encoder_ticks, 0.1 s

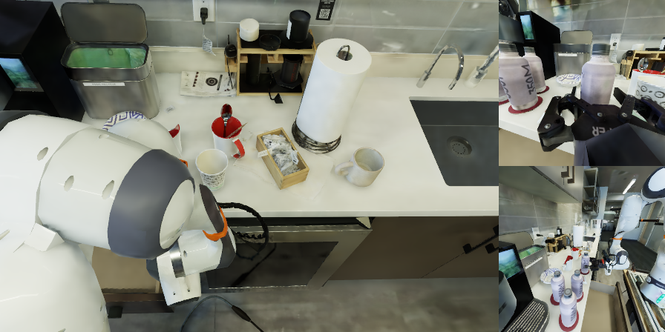R joints -15 19 -3 -162 145 90 -2, 495 4 280, 95 30 -3, 30 -95 2, 88. Camera 13 -203 1047, 56 -3 -82, 2 -100 5
1880,2267,2018,201,3701,3067,2020,88

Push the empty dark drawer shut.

1876,2261,2013,194,3691,3065,2020,88
